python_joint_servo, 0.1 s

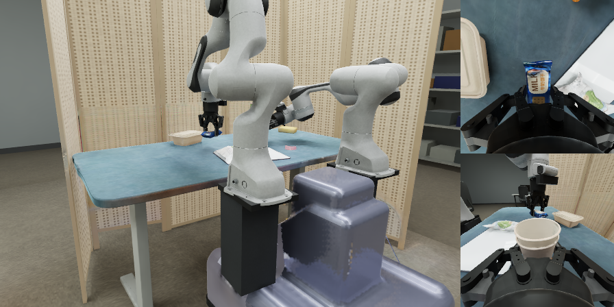R joints -82 86 68 -123 -12 139 -147, 540 -147 92, 7 95 -30, 100 -7 1, 62. L joints -21 23 7 -121 -5 144 5, 559 115 86, -1 0 -100, -87 -50 1, 52. Camera -788 770 364, 84 -48 -25, -49 -87 0
right.servo_j([-1.425, 1.494, 1.181, -2.154, -0.208, 2.427, -2.574])
right.gripper.move(0.062)
left.servo_j([-0.366, 0.402, 0.129, -2.120, -0.090, 2.505, 0.090])
left.gripper.move(0.052)

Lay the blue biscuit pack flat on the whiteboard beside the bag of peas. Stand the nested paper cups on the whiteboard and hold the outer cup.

right.servo_j([-1.429, 1.477, 1.178, -2.161, -0.196, 2.425, -2.574])
left.servo_j([-0.371, 0.391, 0.134, -2.131, -0.088, 2.510, 0.089])
